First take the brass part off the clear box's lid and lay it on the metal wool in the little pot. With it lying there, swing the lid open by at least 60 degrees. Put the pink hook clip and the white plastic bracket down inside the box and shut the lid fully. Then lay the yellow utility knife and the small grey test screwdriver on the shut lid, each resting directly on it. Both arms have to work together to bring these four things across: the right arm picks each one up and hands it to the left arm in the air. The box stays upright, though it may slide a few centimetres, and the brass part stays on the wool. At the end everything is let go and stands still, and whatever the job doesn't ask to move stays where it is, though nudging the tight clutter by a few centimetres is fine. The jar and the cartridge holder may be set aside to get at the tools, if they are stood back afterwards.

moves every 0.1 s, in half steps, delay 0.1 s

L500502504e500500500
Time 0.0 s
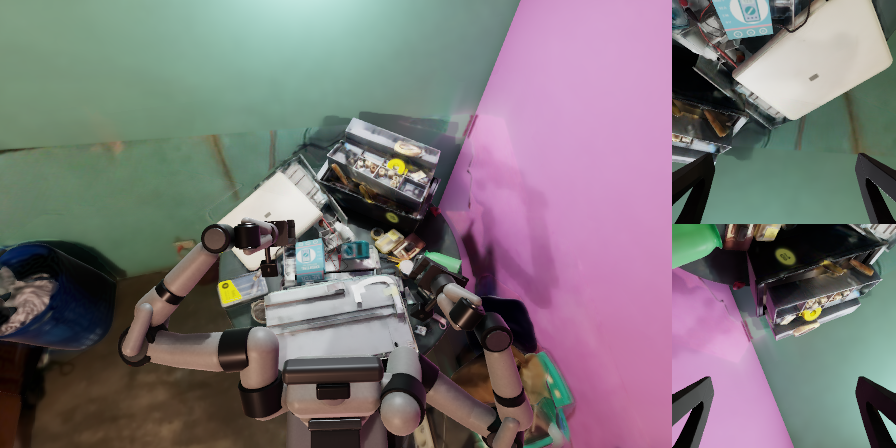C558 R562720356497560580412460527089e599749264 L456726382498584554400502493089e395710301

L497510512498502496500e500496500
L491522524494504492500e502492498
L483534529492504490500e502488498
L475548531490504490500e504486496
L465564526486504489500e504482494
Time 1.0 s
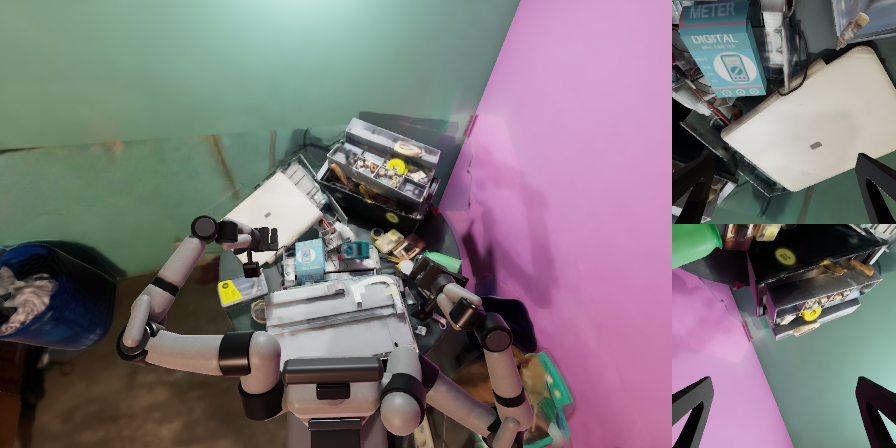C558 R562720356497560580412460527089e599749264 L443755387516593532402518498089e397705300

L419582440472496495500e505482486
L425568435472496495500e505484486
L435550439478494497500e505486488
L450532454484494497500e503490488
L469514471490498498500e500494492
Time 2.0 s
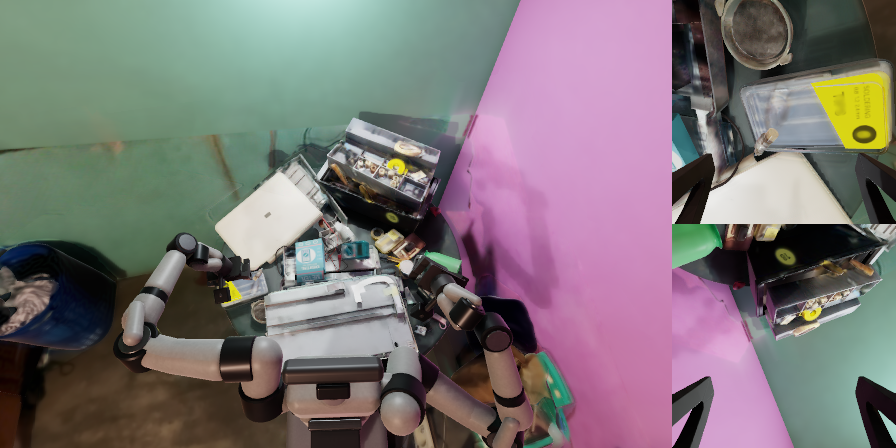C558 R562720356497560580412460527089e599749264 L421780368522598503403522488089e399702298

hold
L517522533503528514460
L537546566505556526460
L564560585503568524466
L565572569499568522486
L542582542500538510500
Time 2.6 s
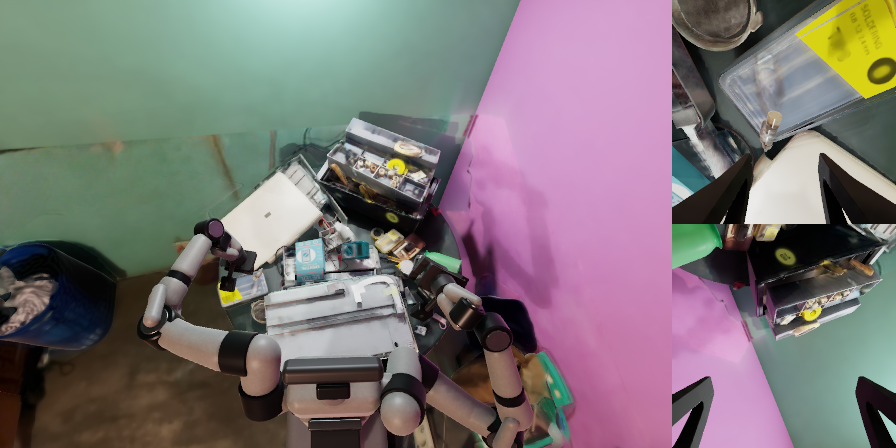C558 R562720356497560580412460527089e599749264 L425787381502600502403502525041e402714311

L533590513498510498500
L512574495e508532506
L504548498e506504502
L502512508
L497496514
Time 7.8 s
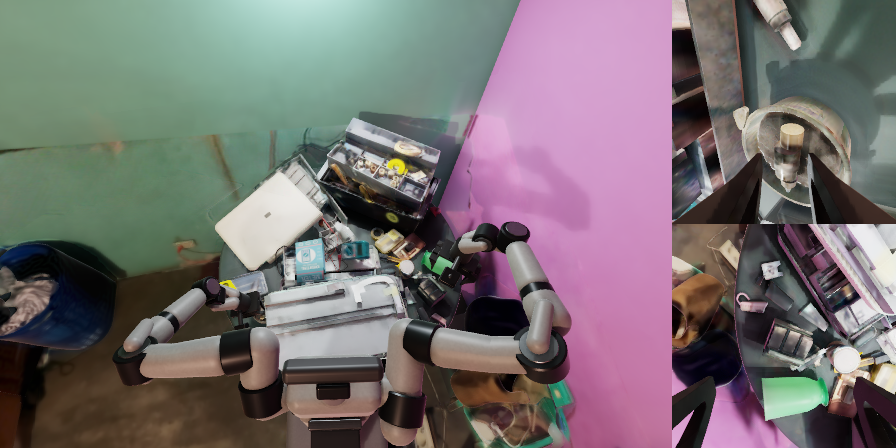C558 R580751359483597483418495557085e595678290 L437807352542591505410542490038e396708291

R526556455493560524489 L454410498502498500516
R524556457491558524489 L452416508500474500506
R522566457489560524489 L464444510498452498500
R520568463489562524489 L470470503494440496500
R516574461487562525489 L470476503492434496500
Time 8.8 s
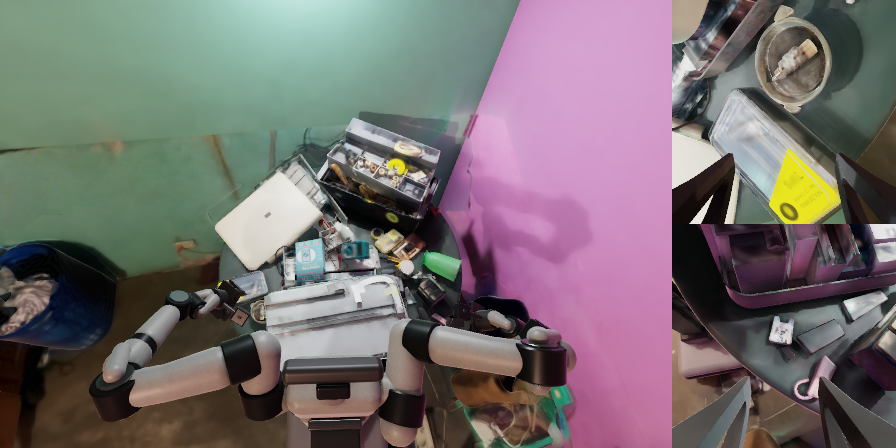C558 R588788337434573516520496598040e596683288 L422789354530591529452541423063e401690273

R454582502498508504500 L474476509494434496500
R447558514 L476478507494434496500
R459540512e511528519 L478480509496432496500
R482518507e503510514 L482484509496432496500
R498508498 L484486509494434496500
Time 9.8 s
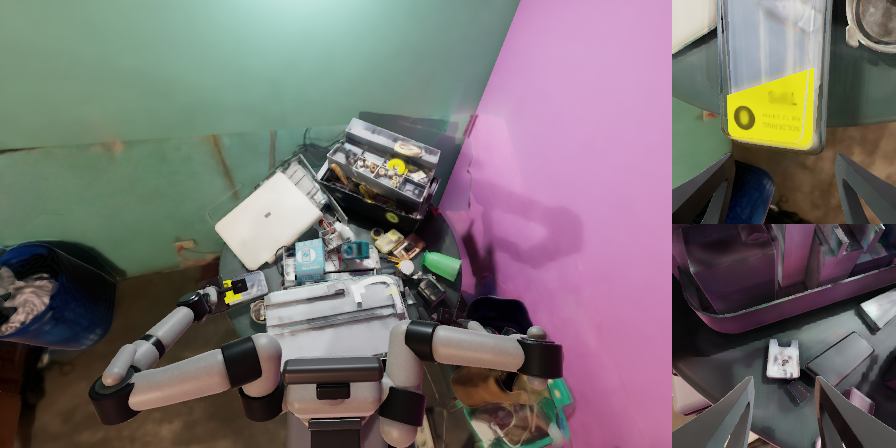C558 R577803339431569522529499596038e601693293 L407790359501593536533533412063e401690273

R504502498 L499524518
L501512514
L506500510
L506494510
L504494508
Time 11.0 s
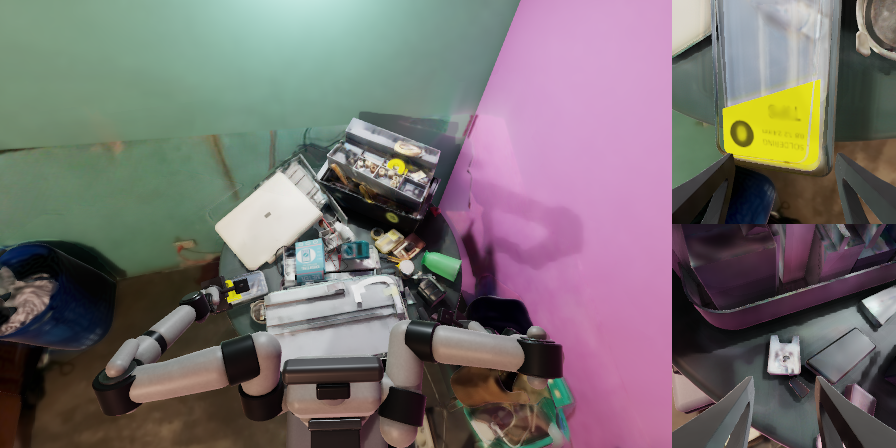C558 R578803338432570521529499596038e601693293 L408795362503593537532534412063e399693277

R482504505500500498500 L498508504
R480504509 L496510504
R481502511502498498500 L496510504
R483502511 L496508504500498500500
R479502511502500498500 L498508504
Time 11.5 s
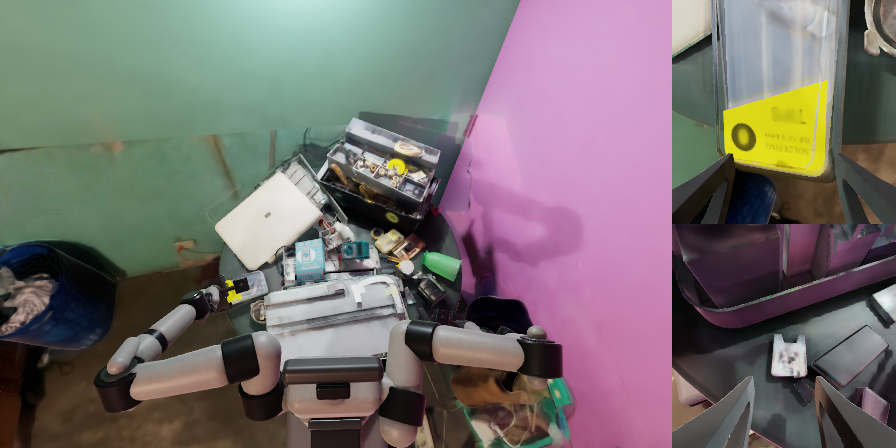C558 R576806338435573519529500596038e601693293 L407797363503593537533534412063e399694278

R481504511 L498508504
R481502511502498498500 L496510502
R483504511 L494510502
R479504511 L494512502
R481506511 L496512502
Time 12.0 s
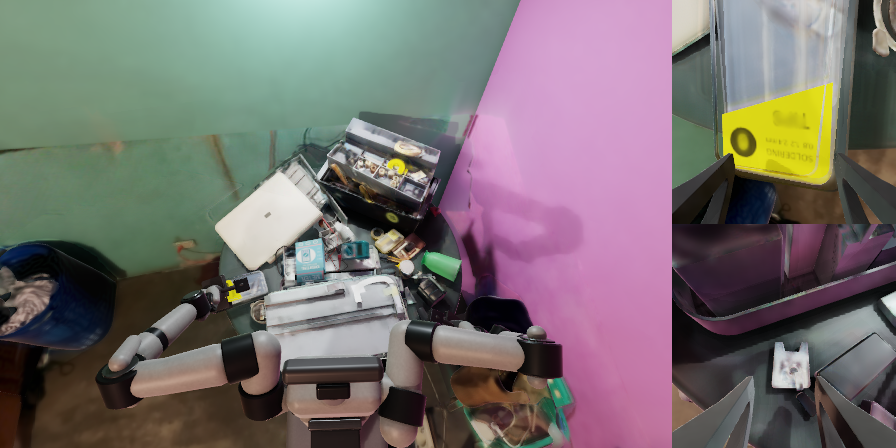C558 R574808339437575519529500596038e601694293 L407799364503593537533534412063e398696279

R479506511 L498512502
R481506511 L498512504
R480508509 L496512504
R480510507 L498512502
R482504507 L498508502
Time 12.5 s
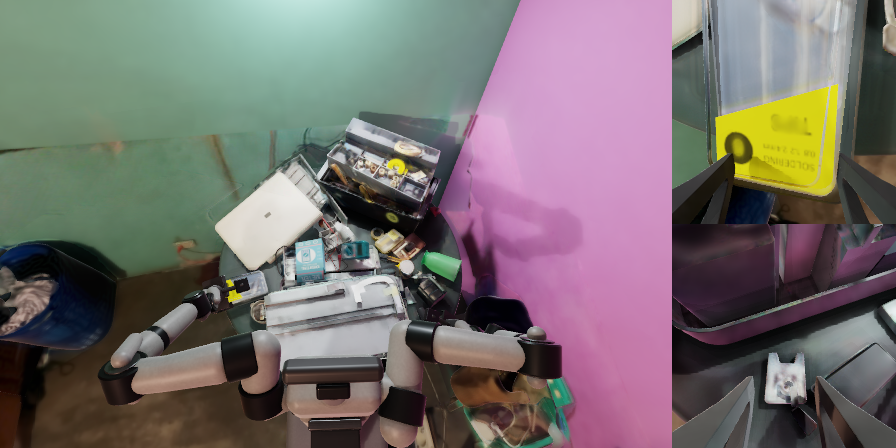C558 R572810340437575519528499596038e602696293 L406801365503593537533534412063e398697281

R484504507 L500504500
R484506509
R480510507
R480508507
R482508507
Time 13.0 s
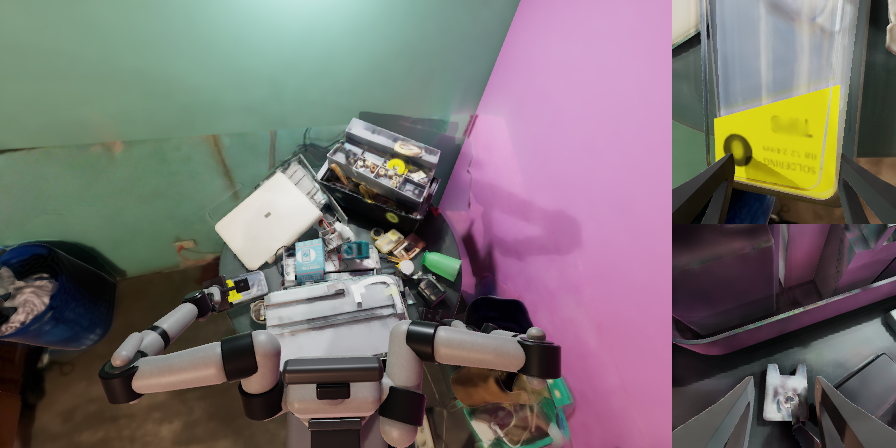C558 R570812341437575519528499596038e603698293 L406802365503593537533534412063e398698282

R486506505
R490504502
R500500500 L500500500
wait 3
R494502500
R490504502
R488504501
R490504500
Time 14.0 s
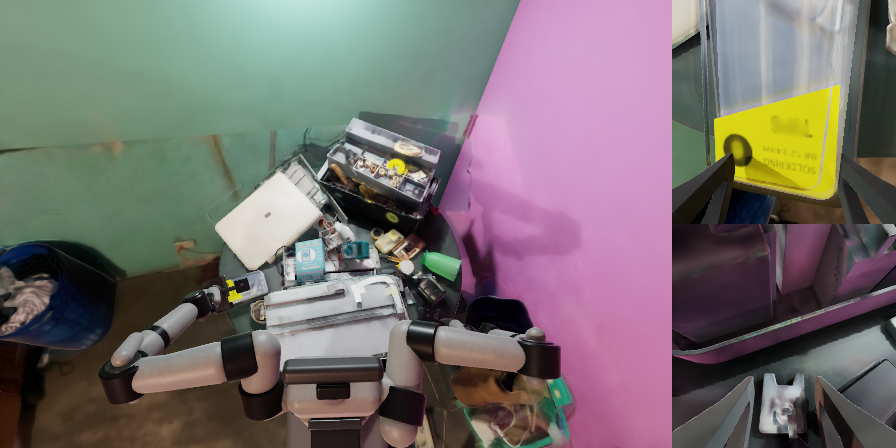C558 R569813342436575520528498596038e603699294 L406802365503593537533534412063e398698282

R492502500
R494502500
R494502500
R494502500
R494502500
R494502500
R492504500500500502494
R490506500500500502494
R492504500
R496498504
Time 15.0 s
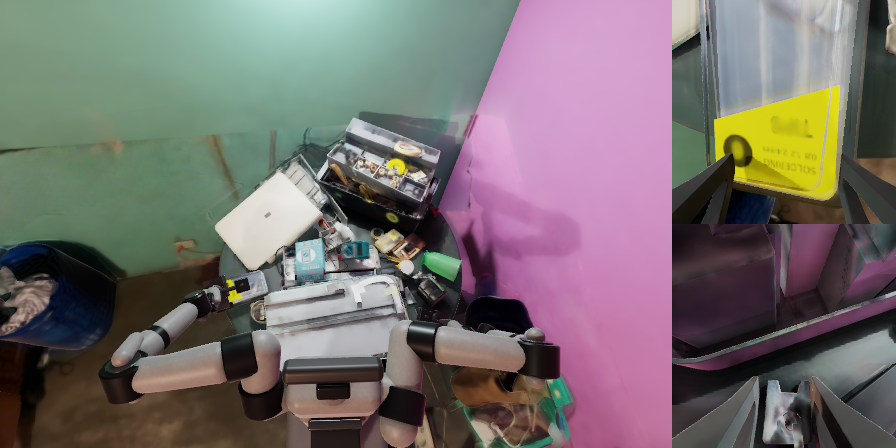C558 R567814341436574519528500596032e604700294 L406802365503593537533534412063e398698282

R498496506
R498496506
R498496504
R498496504
R498498504
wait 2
R498500500500500500494
R498500500498500500494
R500500500500500500489
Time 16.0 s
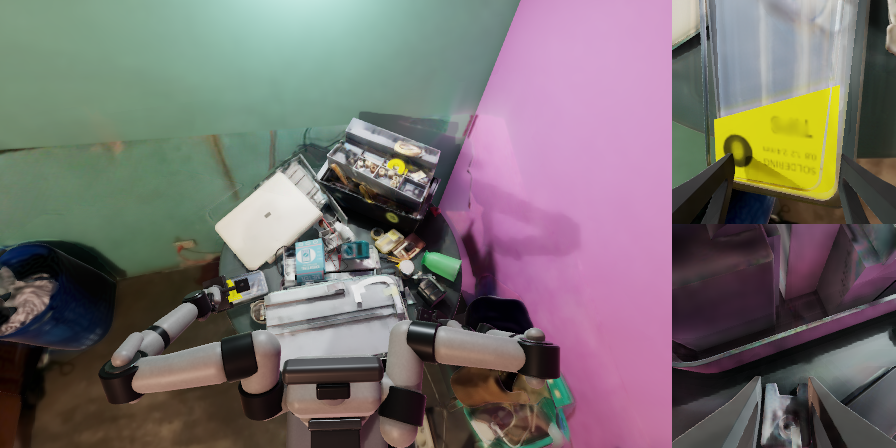C558 R567814341436574519528499596027e604700294 L406802365503593537533534412063e398698282

R502500498500500500489
R500500498498502500489
R500500500498500500494
R500500498500500500494
R500500492500500500494
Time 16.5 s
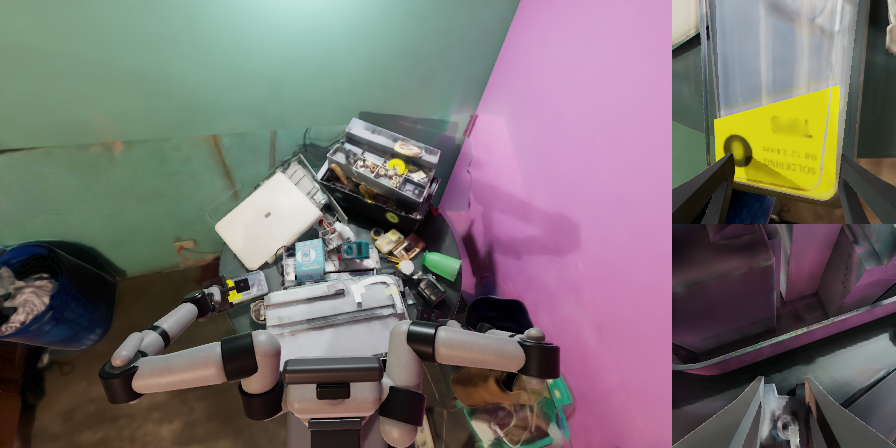C558 R567814341436574519528499596025e604700294 L406802365503593537533534412063e398698282

R497500486500500500505
R495500482
R493498480
R499498488
R500498494
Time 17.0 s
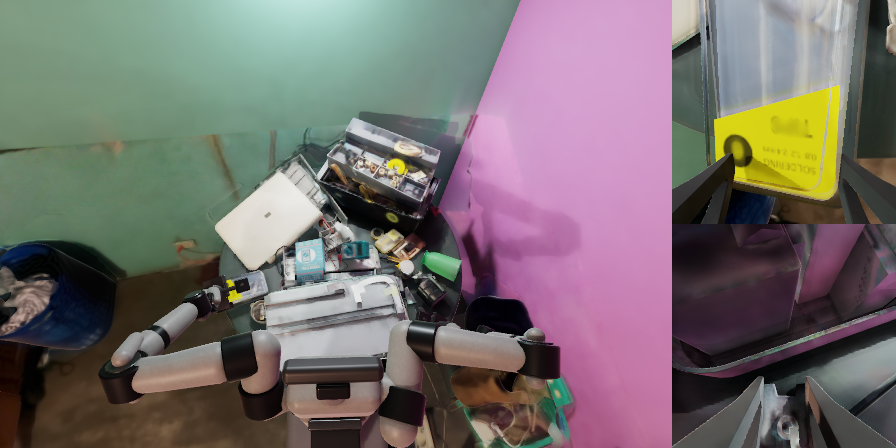C558 R566813339436574520528499596025e603699294 L406802365503593537533534412063e398698282

hold
hold
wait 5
R498500500500500500514
R498500500500500500513
R498500500500500500508
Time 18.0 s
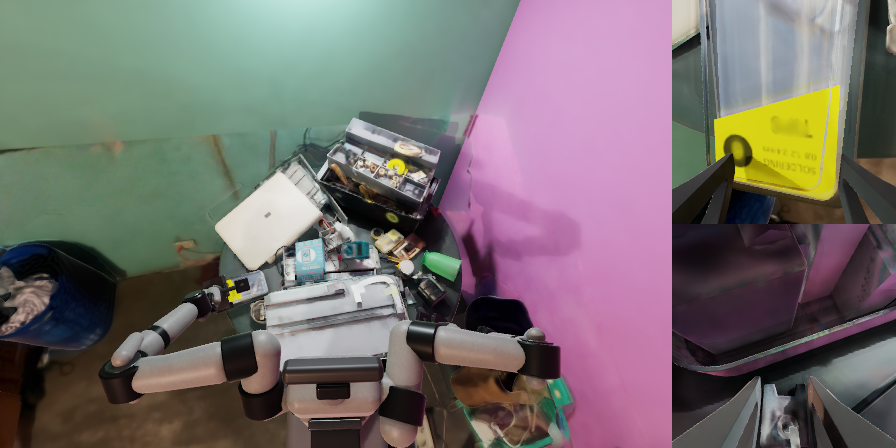C558 R566813339436574520528499596029e603699294 L406802365503593537533534412063e398698282

hold
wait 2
R508502498500500502500
R518504495502502506500
R526506495502502506500
R524508493500502506500
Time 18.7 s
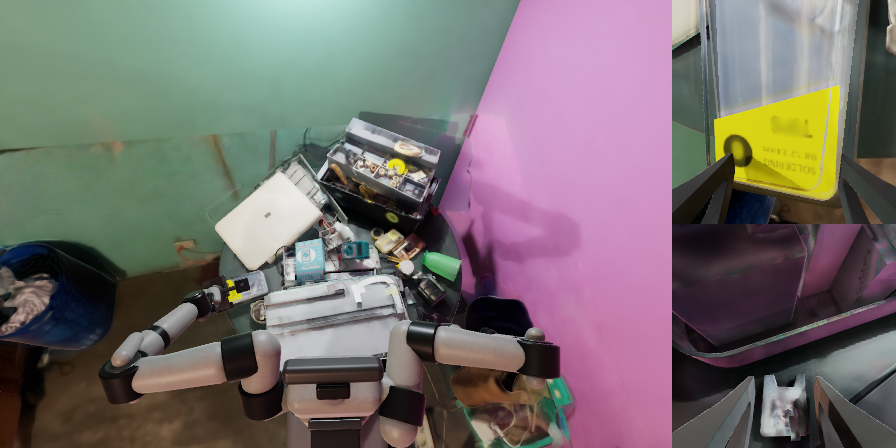C558 R568813338434573521528498596037e603700294 L406802365503593537533534412063e398698282

R508504498
hold
hold
hold
hold
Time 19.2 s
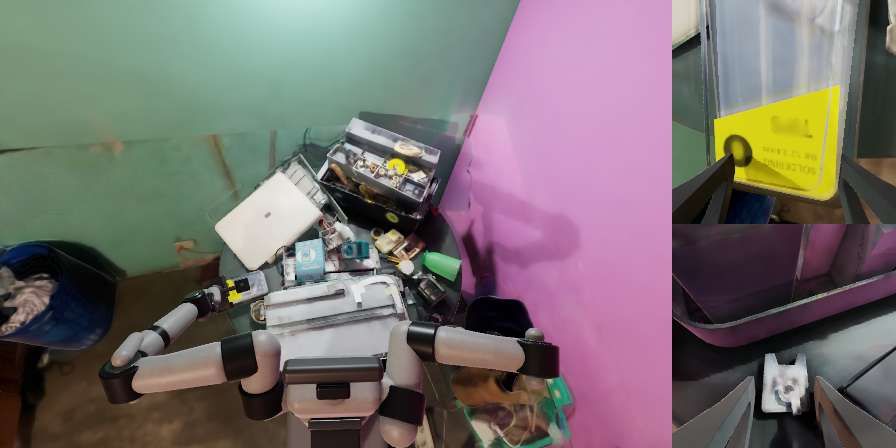C558 R570814337433571521529499596037e604701294 L406802365503593537533534412063e398698282

hold
hold
R500500502500500500494 L500500500510500502500
R500500500500500500494 L498498502520498505500
R500500500500500500489 L500500496522500507500
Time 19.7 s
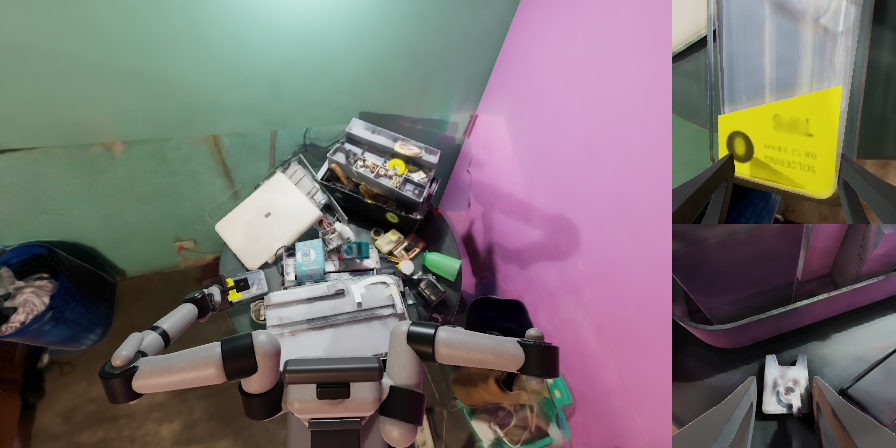C558 R570814337433571521529499596033e604701294 L406801367501591542533540414063e398698281

R502500500500500500489 L500500492520500509500
R502500500500500500489 L500498492520500509500
R502500500500500500489 L500494494520500507500
R500500500500500500494 L500488494520500507500
R500500500500500500494 L498484496522500509500
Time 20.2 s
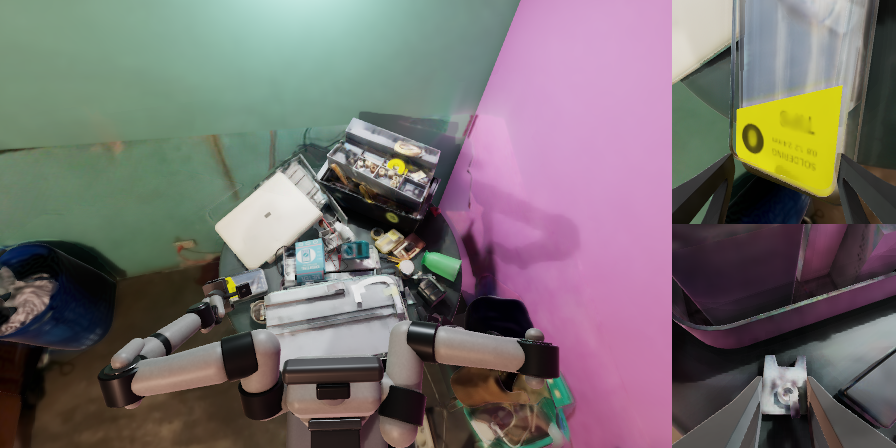C558 R570814337433571521529499596027e604701294 L406799367495580560530558424063e398698280

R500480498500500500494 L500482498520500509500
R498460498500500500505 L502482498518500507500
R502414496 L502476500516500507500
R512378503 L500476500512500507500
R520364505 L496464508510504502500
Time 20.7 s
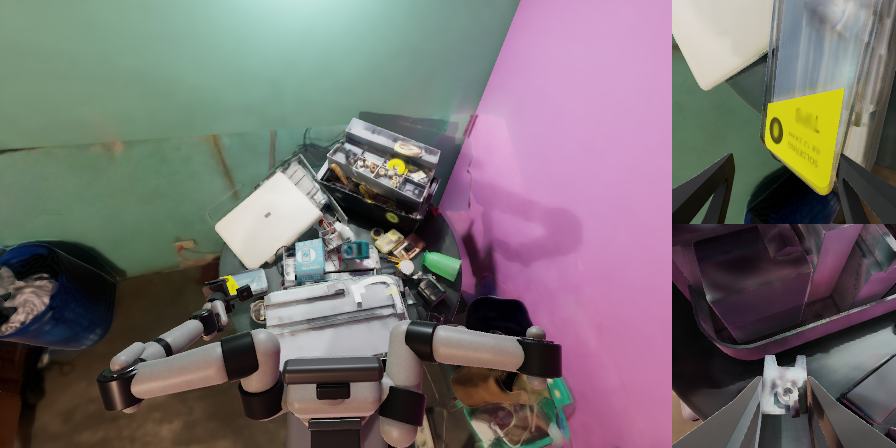C558 R569804336431570520529501596027e600692292 L407793368491569572525572435064e399696278

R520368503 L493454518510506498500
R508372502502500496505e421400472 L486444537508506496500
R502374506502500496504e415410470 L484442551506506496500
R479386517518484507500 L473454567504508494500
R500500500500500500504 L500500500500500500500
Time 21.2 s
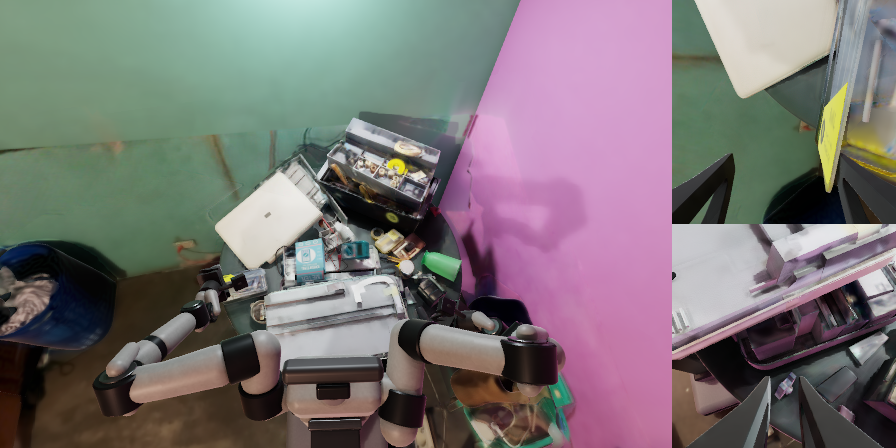C558 R571772336431569520527499596016e584669286 L404781377496564577523576439064e400693276

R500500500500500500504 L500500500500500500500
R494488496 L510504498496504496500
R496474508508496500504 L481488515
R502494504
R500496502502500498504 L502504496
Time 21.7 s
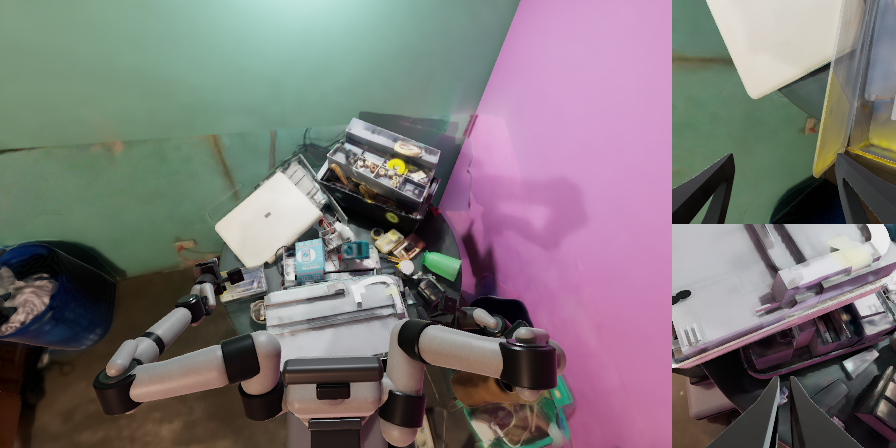C558 R570770336429568520525498597005e583668284 L402779380496563578523576439064e399693277

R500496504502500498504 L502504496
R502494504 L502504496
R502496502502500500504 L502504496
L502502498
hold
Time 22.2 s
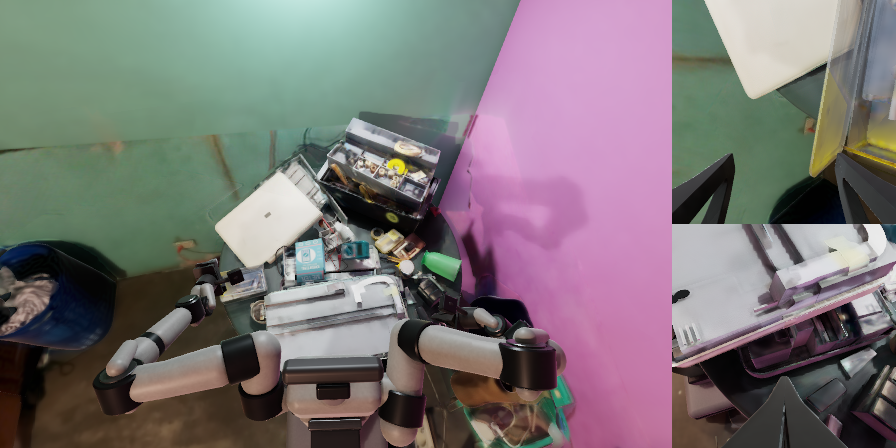C558 R570769337429568520525497597000e583668284 L402780379497563578523576439064e399694277

hold
R498500502500500500540 L495496526502504494500
R500500502500500500540 L486490551502508490500
R516538497498500498532 L473482565502506496500
R534576492498500496511 L479482559
R539598486 L513460533490504490500
R535598486494500500500 L538432510483506479500
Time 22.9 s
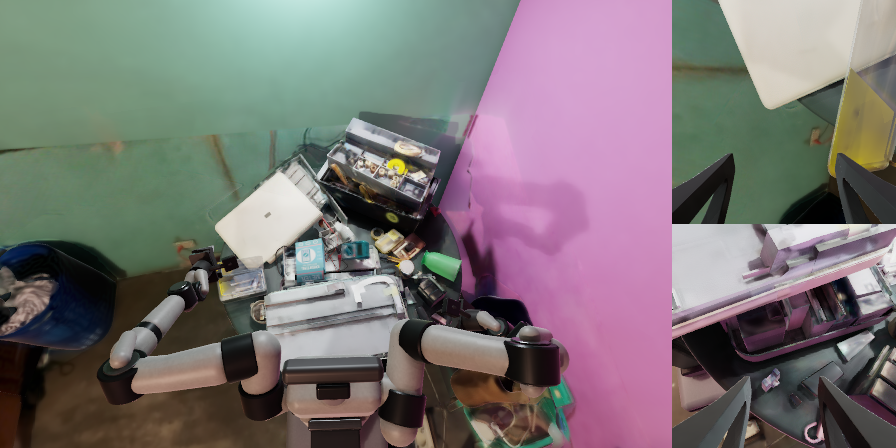C558 R576777337432570522526496596042e588673287 L400777390504564577525574437064e398696281

R533596487 L562420491474512465500
R535598488496500498500 L573426483466514454500
R517562489 L581442474458516450500
R500524494 L585446476458516450500
R498504498 L585446482460516450500
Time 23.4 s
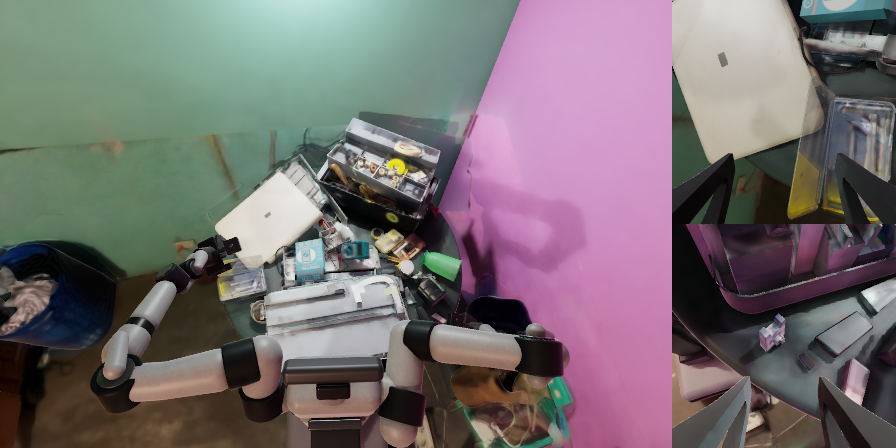C558 R584797334433571520527498596042e598688292 L419762385540576551538537415064e400691278

L591452482458518448500
L589460482464524446500
L589464486472530445500
L589472488479534443500
L595480488481536441500
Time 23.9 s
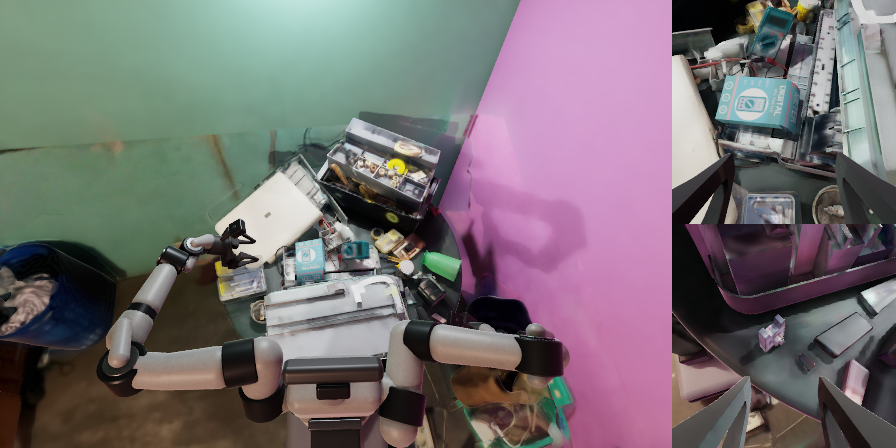C558 R583797334433571520526498596042e598688292 L442750380581557515524492403064e399695286

L595482488481536441500
L595480490483538441500
L594480492483538441500
L595480490481536439500
L591480488481536439500
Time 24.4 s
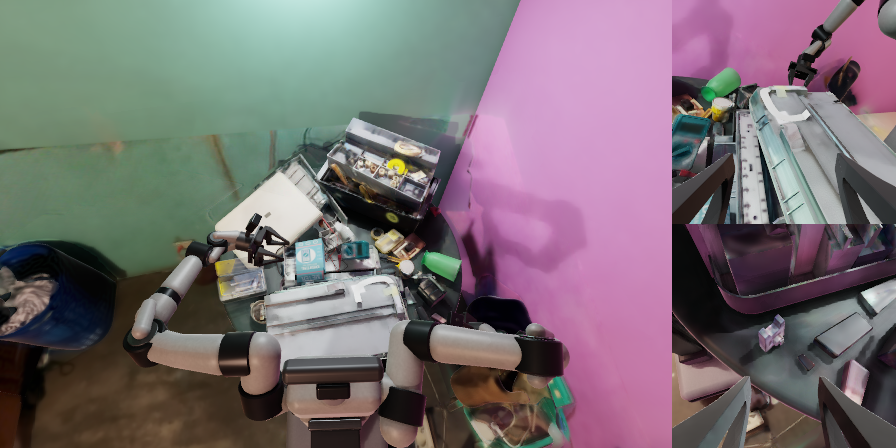C558 R583797334433571520526498596042e598688292 L466744376597507479481473405064e399711302

L585482488483536441500
L589480480490522466500
L595476470496508490500
L555480480
L514490499
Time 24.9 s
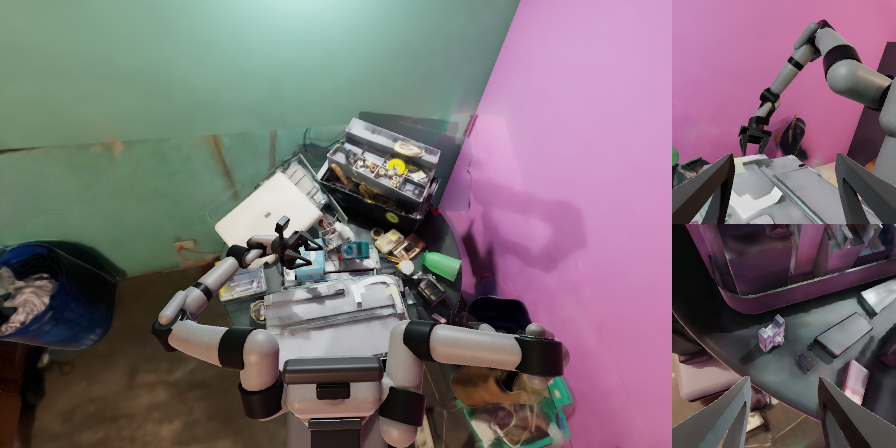C558 R583797334433571520526498596042e598688292 L488739371588474461455475414064e403725313

L496500506
L496500504
L498500504
L498502504
L498502504
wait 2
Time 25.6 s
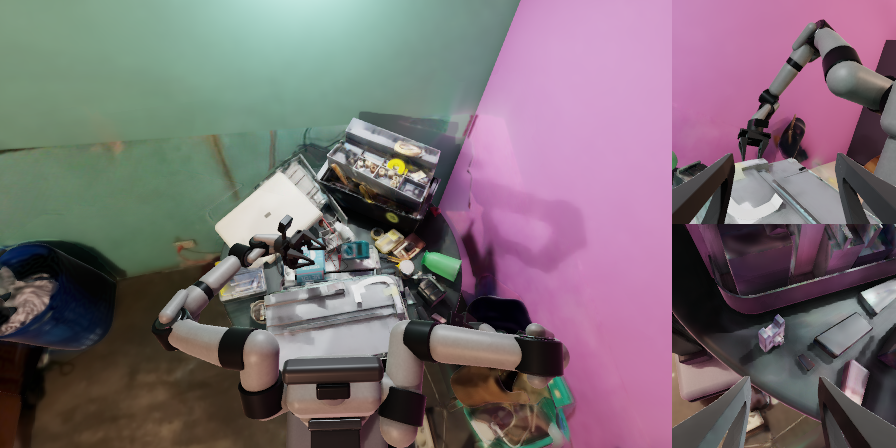C558 R583797334433571520526498596042e599689293 L489738371588474461455475414064e403725313

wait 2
R494506508500474504500
R487512513500446510500
R485518517499438512500
R482526507495438512500
R482524505495438512500
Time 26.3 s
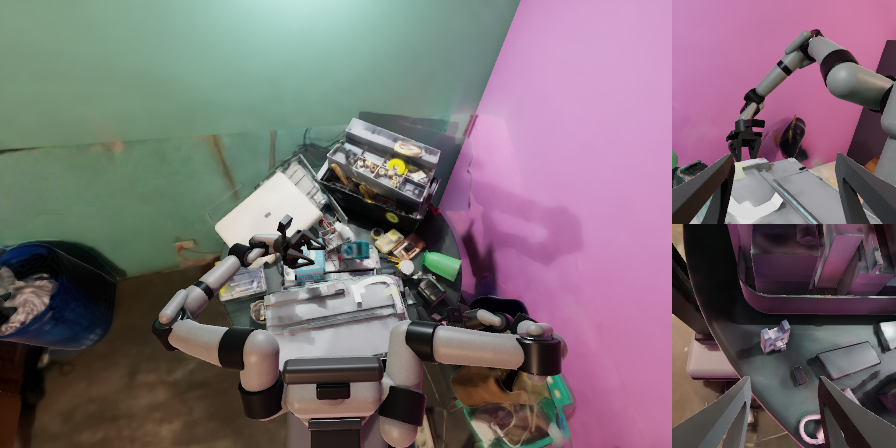C558 R582798338427568493489498599042e603698295 L489738371589475461455475414064e403725313

R482522507495440512500
R476528501495452512500
R468534499498464510500
R461542484498482506500
R457548476
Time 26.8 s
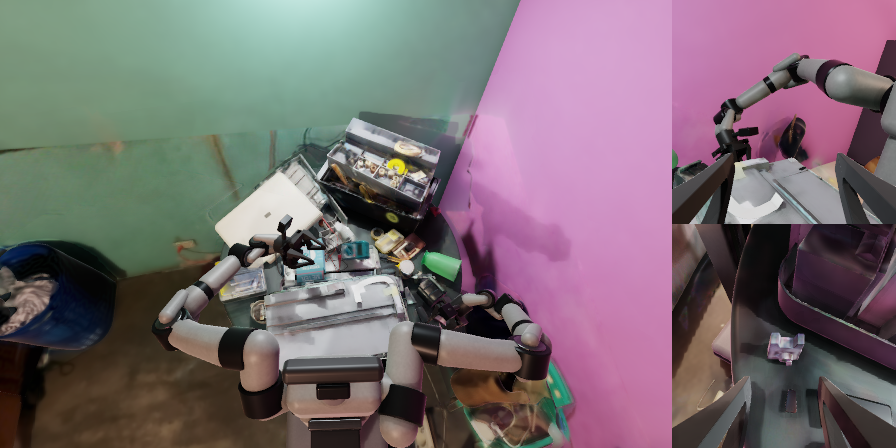C558 R577804339434563460447498585042e607717298 L489738371589475461455475414064e403725313

R459540476
R465532476
R479518485
R490508492
R496504496
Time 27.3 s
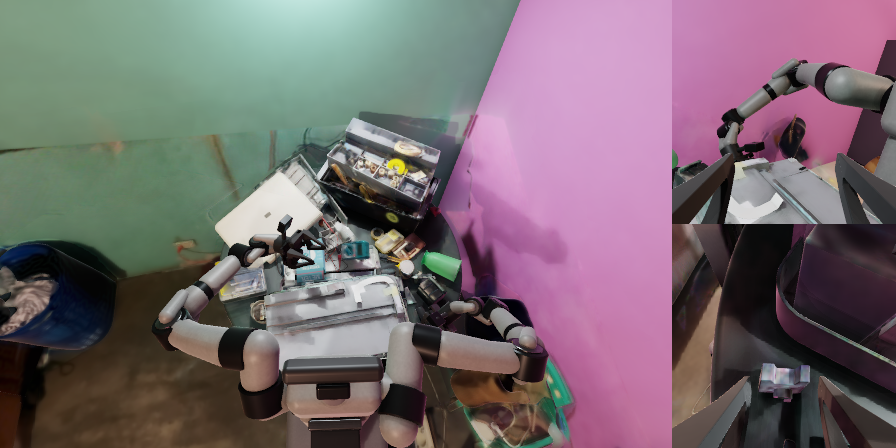C558 R570811335434563459446498584042e608721297 L489738371589475461455475414064e403725313

R496502496
R496502496
R494502496
R496502496
R498502496
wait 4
R496504496
R492506492498500502500
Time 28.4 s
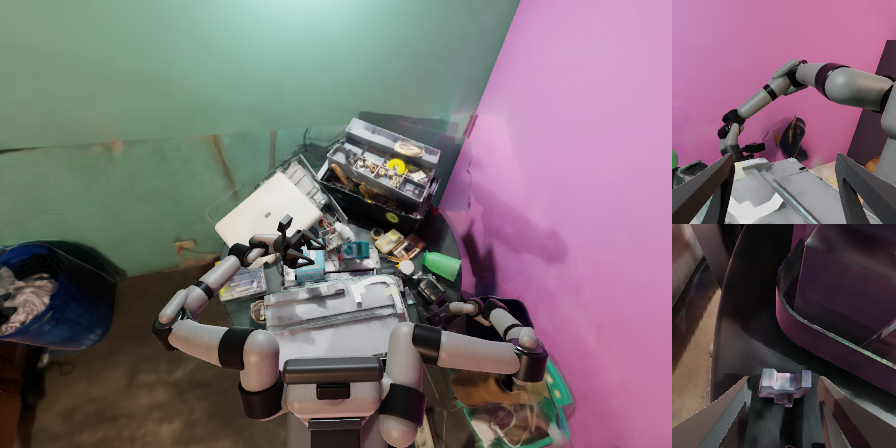C558 R570812335434563459447498585042e608721297 L489738371589475461455475414064e403725313

R494504494
hold
hold
hold
R502500500498500500494 L486506509494468500500
R502500500498500500494 L471510521490438500500
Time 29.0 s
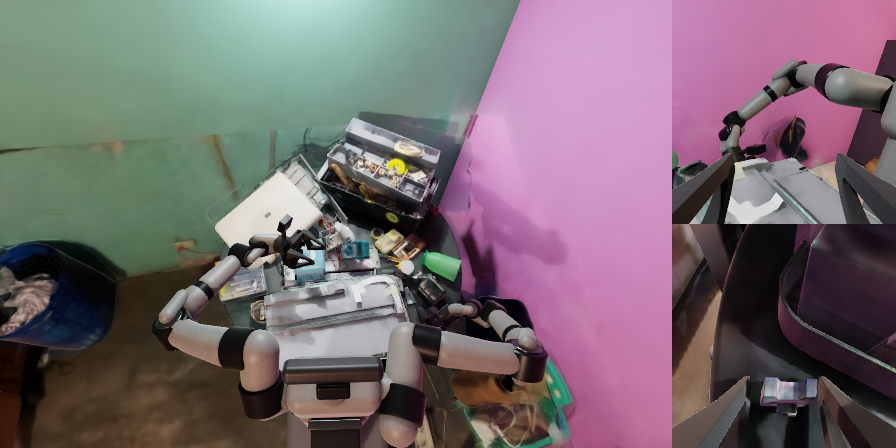C558 R569812334433562459446499584040e608722297 L489738372590474465459475412064e403724312

R500500502500502500489 L455520520488426499500
R502500502500502498489 L455522522488424499500
R502500502500500498489 L465516518488428499500
R500500502500500500489 L471510519488430499500
R500498502500500500494 L499500520492460500500
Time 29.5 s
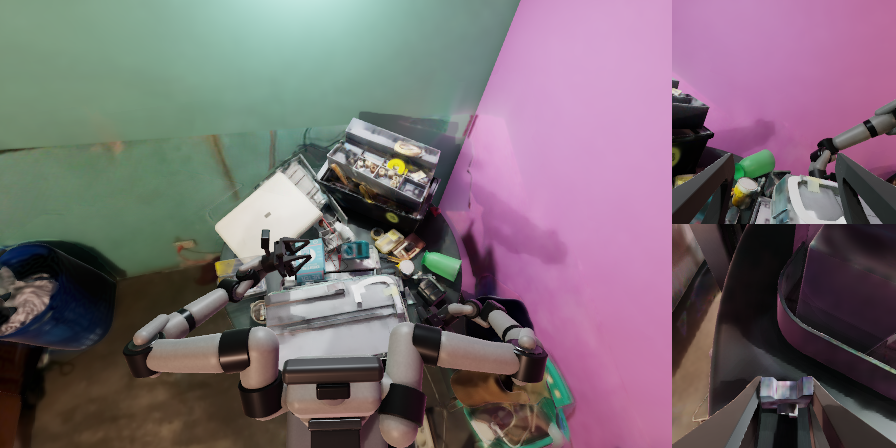C558 R569812334433562459447499585027e608722297 L481741379592474530520465408064e396715296

R502498500500500500494 L525494519498490500500
R502500500500500500494 L523490515
R500500500500500500505 L512496503
hold
hold
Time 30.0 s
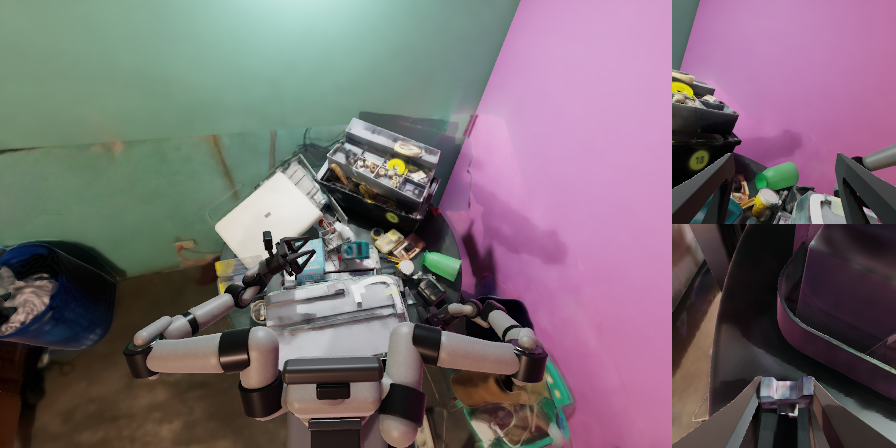C558 R569812334433562459447499585027e607720297 L483741382588474541530463412064e396716296

hold
R500480500
R500460498
R504412500
R508372508
R507360514
R501366512
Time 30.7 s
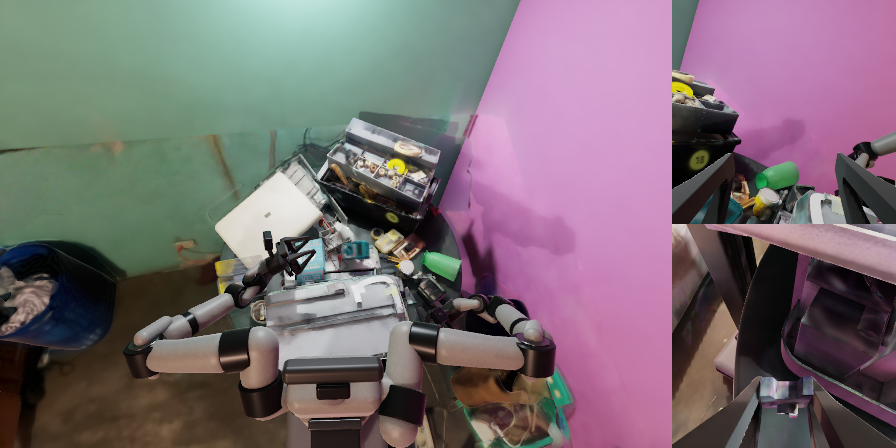C558 R568798333432560458448500585027e606708297 L483741382588474540530463412064e396716296

R475376525520498505500
R456384540538498510500e465416482
R433390557545498514500e469432481
R427398563546498512500
R417408566548498512500
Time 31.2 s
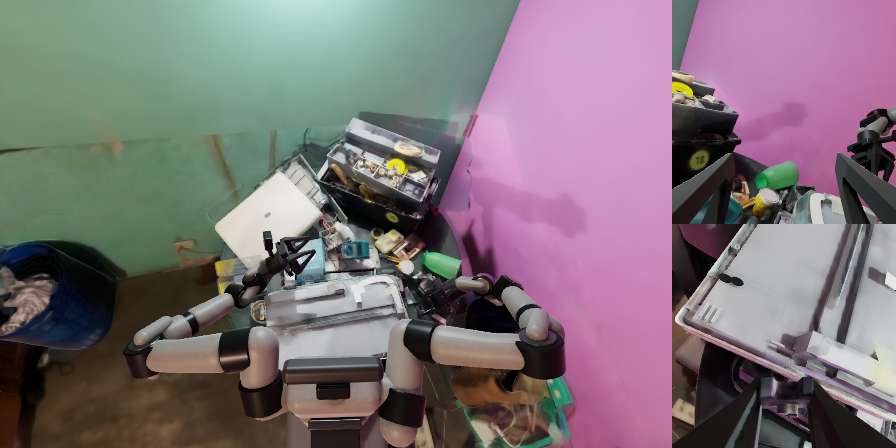C558 R558765343427563473449475582027e598685293 L483741382588474540530463412064e396716296

R411418568548496512500
R399432574547496514500
R391442575547496516500
R385450573547496516500
R383452575549494516500
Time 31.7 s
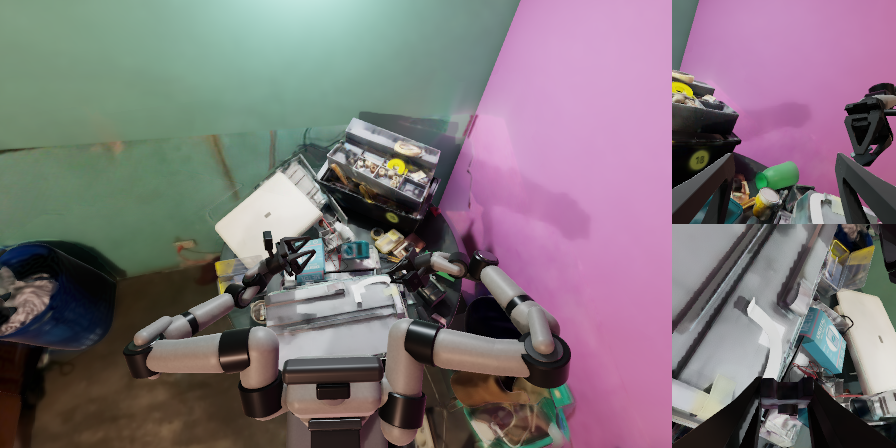C558 R535748362421562499452440564027e600688291 L483741382588474540530463412064e396716296

R381452573547494518500
R381452573545496520500
R383458565545494520500
R385466559545494520500
R390490543525496513500
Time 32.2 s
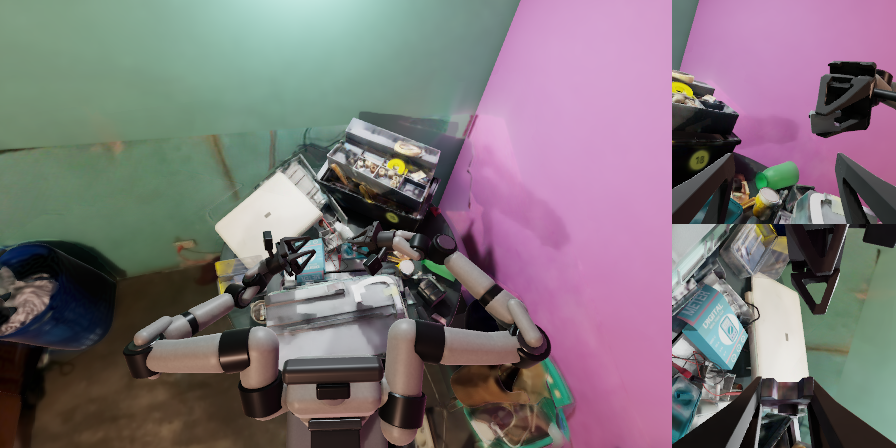C558 R510738381415549519459416534027e606713303 L483741382588474540530463412064e396716296

R395508529508496508500e441626575
R437508515e460570544
R476486503
R500490502
R500494502
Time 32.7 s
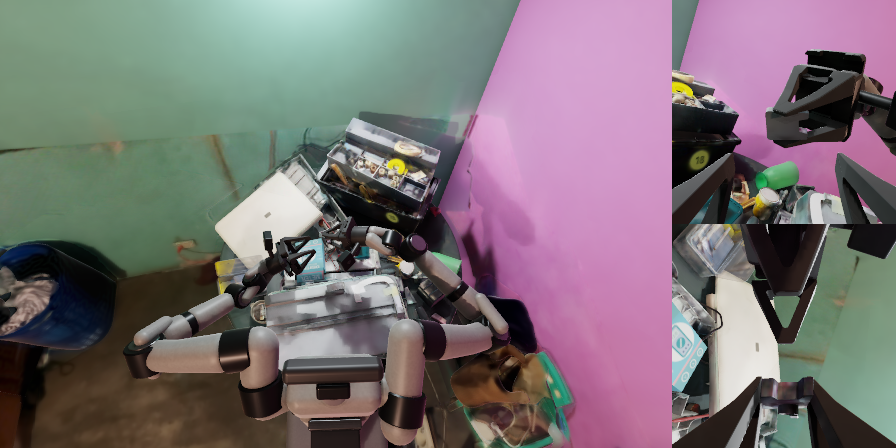C558 R491739387412542522464410524027e597738317 L483741382588474540530463412064e396716296

R500496502
R502496500
R502496500
R500496500
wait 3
L518492507500500500494
L536486512500498502494
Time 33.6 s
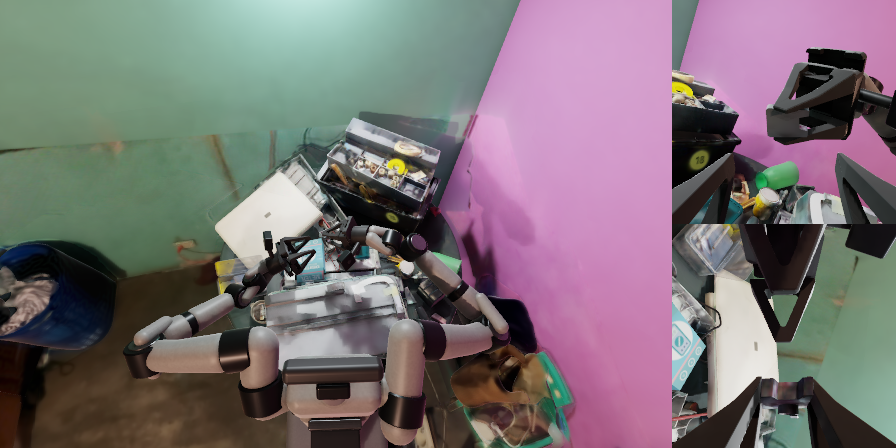C558 R491738387412542523463410523027e597738317 L483741382588475541530463412063e396716296

L549482514502500500495
L551482516
L545484514
L537488514
L522492509
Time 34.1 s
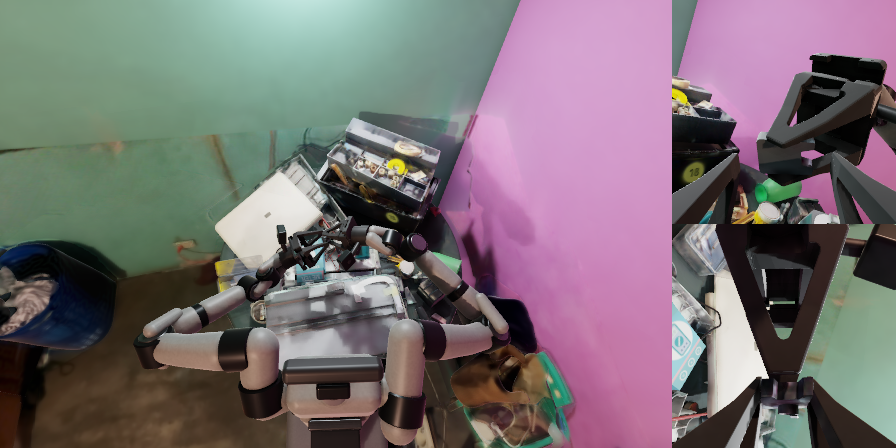C558 R491738387412542523463410523027e597738317 L493737386587475541531464412057e398720302

L510496502
hold
hold
L502500500498500502494
L502500500498500502494
L500498500500502500489
